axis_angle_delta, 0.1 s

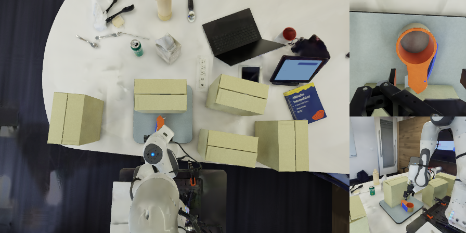R 385 75 170, 11 1 -99, -5 100 0, 88. Camera 451 8 1107, 4 -2 -100, 1 -100 2

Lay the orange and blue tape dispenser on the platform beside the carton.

position: 0.3 -0.1 -0.2; rotation: -0.16 -0.10 0.98 0.8; gripper: 8.7
